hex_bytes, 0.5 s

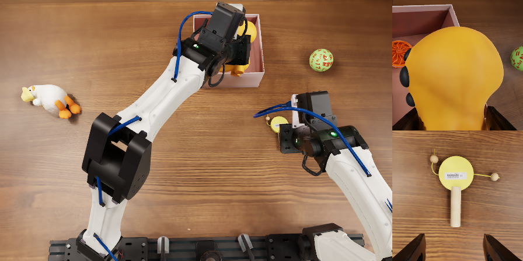R 243 786 236, -1 94 34, 100 -1 5, 47. L 109 717 451, 45 70 55, 89 -34 -30, 50. Camera 893, 0 95 30, 100 0 0

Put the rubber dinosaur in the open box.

8018087FC80080080084392F86990686E86A691E63
